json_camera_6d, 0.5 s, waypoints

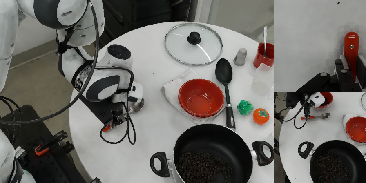R -93 113 1218, -13 67 73, -66 -61 44, 15. Camera 1072, 0 -59 -81
{"arm": {"position": [-0.093, 0.113, 1.218], "rotation": [-0.743, 0.423, -0.519, -0.658, -0.608, 0.445], "gripper": 0.015}}

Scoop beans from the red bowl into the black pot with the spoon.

{"arm": {"position": [-0.092, 0.113, 1.218], "rotation": [-0.740, 0.425, -0.521, -0.660, -0.605, 0.445], "gripper": 0.032}}
